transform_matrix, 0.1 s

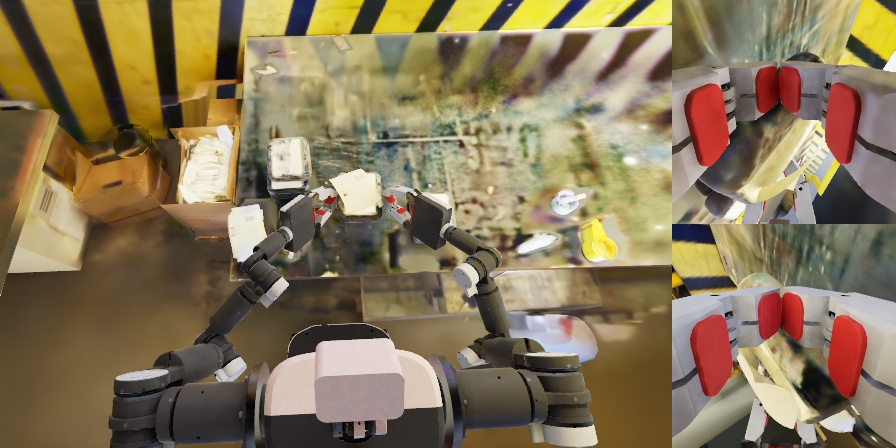R 605 -167 147, 70 54 -47, -57 2 -82, 12. L 610 9 145, 68 -55 -49, 57 -3 82, 12. Camera 72 30 1251, 36 -2 -93, -5 -100 0
right matrix: 0.430 -0.572 0.698 0.605 -0.842 0.024 0.538 -0.167 -0.325 -0.820 -0.472 0.147; gripper: 0.012
left matrix: 0.461 0.572 0.678 0.610 0.838 -0.029 -0.546 0.009 -0.292 0.819 -0.493 0.145; gripper: 0.012

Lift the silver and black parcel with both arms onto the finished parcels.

right matrix: 0.432 -0.572 0.697 0.602 -0.841 0.023 0.540 -0.178 -0.325 -0.820 -0.471 0.153
left matrix: 0.483 0.572 0.663 0.607 0.820 -0.028 -0.572 -0.004 -0.309 0.820 -0.482 0.151
